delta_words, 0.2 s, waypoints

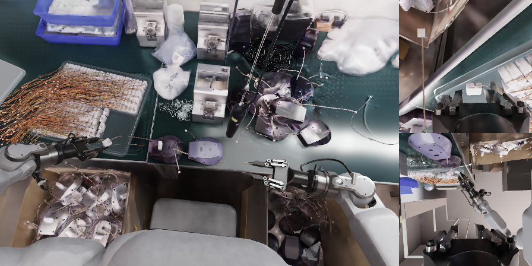R 139 681 137, -97 5 22, -22 -3 -97, 29. L -373 868 272, 51 74 43, -64 0 77, 38. Camera 890, 0 94 34, 100 0 0

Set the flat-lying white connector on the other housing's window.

R right 0 tipaway 0 open 1 L right 3 down 5 away 4 tipaway 0 open 1
